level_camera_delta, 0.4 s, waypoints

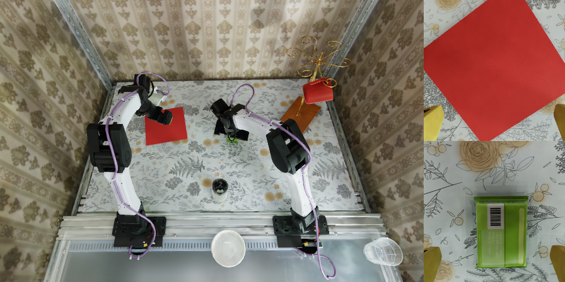R 70 897 555, 9 94 32, 97 -1 -25, 93. L -260 833 608, 14 95 29, 91 -1 -41, 93. Camera 933, -2 87 50, 100 2 0

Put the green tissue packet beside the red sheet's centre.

R508521506501500499500 L500501499500500500500
